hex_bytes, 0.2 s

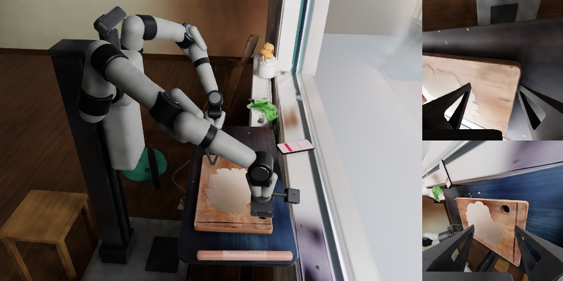R 169 793 817, 18 81 56, -11 58 -81, 79. L 9 884 1156, -2 95 -31, 6 32 95, 89. Camera 914, 0 56 83, 100 0 0

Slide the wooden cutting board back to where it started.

8008008008008008001BF7DC7B780D80780D813042
